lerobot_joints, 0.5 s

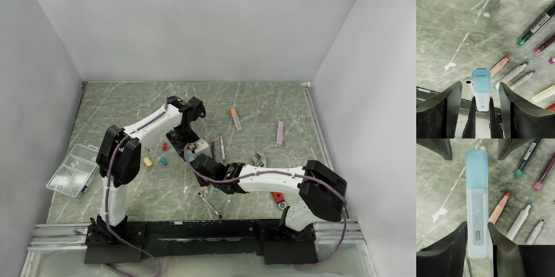R joints 65 88 48 -10 23 24, 203 3 85, 61 37 -71, 52 -85 0, 23. L joints -38 116 97 -72 0 -70, 275 49 103, -1 -1 -100, 53 -85 0, 45. Camera -179 18 968, 52 -4 -85, -3 -100 3
{"right_j1.pos": 64.5, "right_j2.pos": 88.1, "right_j3.pos": 48.1, "right_j4.pos": -10.3, "right_j5.pos": 22.6, "right_j6.pos": 24.4, "right_grip.pos": 26, "left_j1.pos": -37.6, "left_j2.pos": 116.4, "left_j3.pos": 97.2, "left_j4.pos": -71.9, "left_j5.pos": 0.3, "left_j6.pos": -70.0, "left_grip.pos": 51}

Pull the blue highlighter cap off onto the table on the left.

{"right_j1.pos": 64.4, "right_j2.pos": 88.2, "right_j3.pos": 48.2, "right_j4.pos": -10.7, "right_j5.pos": 22.7, "right_j6.pos": 24.7, "right_grip.pos": 0, "left_j1.pos": -40.3, "left_j2.pos": 116.5, "left_j3.pos": 90.7, "left_j4.pos": -65.9, "left_j5.pos": -0.1, "left_j6.pos": -73.1, "left_grip.pos": 52}
